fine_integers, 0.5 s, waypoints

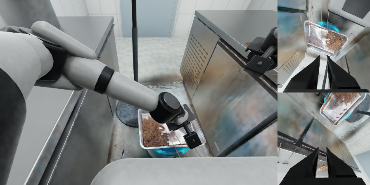R 405 -332 850, 17 -19 -97, 77 64 1, 21. L 342 -102 628, 27 -18 -95, -30 92 -26, 19. Base. Camera 68 59 1094, 70 -1 -71, -1 -100 0
40547,-33189,85049,12312,26247,-1519,2090,34225,-10238,62840,-4988,28443,-3318,1933,0,0,0

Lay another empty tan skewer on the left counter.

41612,-38299,86336,15096,24789,-1832,2140,32559,-15272,57741,-4893,28517,-4339,2060,-23,-21,-5
